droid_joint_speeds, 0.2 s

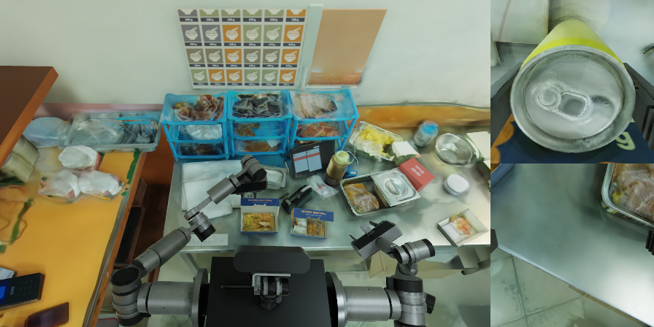R joints 115 -59 -72 -141 44 131 -19, 310 -406 170, 56 -1 -83, 48 -81 33, 92. L joints -143 -116 136 -50 -25 103 -62, 480 60 105, -1 -1 -100, 16 -99 1, 53. Camera -116 42 1284, 56 3 -83, 3 -100 -1

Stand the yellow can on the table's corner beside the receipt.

[0.00, 0.00, 0.00, 0.00, 0.00, 0.00, 0.00, 0.00, 0.00, 0.01, 0.00, -0.01, -0.01, 0.00, 0.00, 0.87]
